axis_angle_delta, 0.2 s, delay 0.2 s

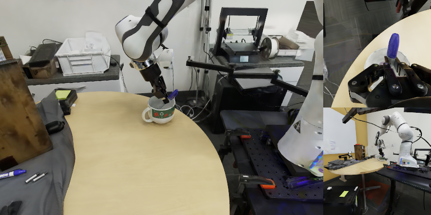R 447 -248 106, -45 5 -89, 11 99 0, 17. Camera 452 472 568, 2 -82 -57, -100 -2 0

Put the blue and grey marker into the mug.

position: 0.8 -0.5 -2.5; rotation: -0.20 -0.92 0.34 1.4; gripper: 0.0
